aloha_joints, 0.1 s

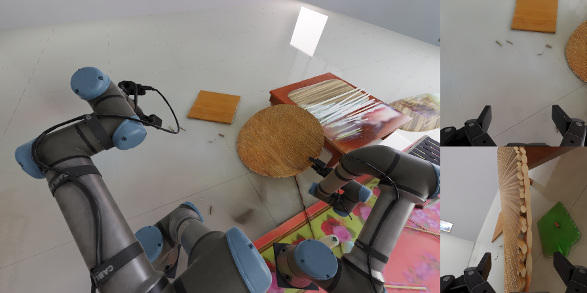R joints -120 -147 -116 51 152 35, 539 -485 158, 80 55 -25, 6 -49 -87, 88. L joints -46 -54 -111 -85 72 40, 375 348 549, 48 0 -88, 0 -100 0, 88. Camera -106 35 1035, 63 3 -77, 7 -100 1
[-0.803, -0.934, -1.932, -1.478, 1.255, 0.701, 1.00, -2.092, -2.573, -2.023, 0.891, 2.659, 0.616, 1.00]

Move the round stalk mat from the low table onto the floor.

[-0.803, -0.934, -1.932, -1.478, 1.255, 0.701, 1.00, -2.092, -2.574, -2.022, 0.891, 2.659, 0.616, 0.95]
